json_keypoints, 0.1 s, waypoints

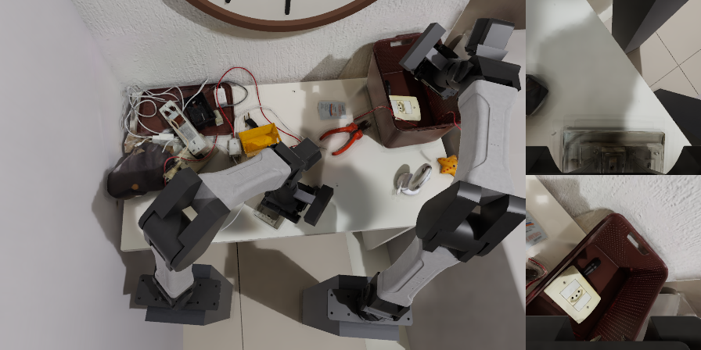R 501 -350 226, 69 6 -72, 64 -52 56, 22. L 240 6 24, -13 -21 -97, -88 47 2, 43. Camera -25 31 855, 38 2 -93, 7 -100 1
{"right": {"points": [418.0, -358.0, 312.6, 487.0, -339.3, 213.9, 514.0, -361.4, 237.6]}, "left": {"points": [255.7, 30.6, 140.7, 211.9, 20.4, 25.1, 267.5, -9.0, 23.7]}}

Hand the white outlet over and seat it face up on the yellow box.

{"right": {"points": [418.8, -357.2, 313.3, 487.2, -339.5, 214.2, 513.9, -361.2, 237.4]}, "left": {"points": [255.8, 30.9, 140.7, 213.3, 19.7, 25.1, 266.0, -8.2, 23.8]}}
